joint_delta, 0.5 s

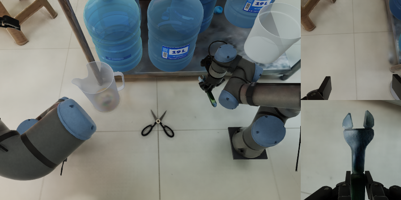R joints -35 -78 -145 -47 90 39, 276 -316 153, -1 0 -100, 28 -96 0, 23. L joints -45 -54 -111 -85 71 41, 372 549 516, 46 0 -89, 0 -100 0, 88. Camera -232 -17 1128, 42 1 -91, -1 -100 -1

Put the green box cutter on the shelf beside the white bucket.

R245377607518499349477
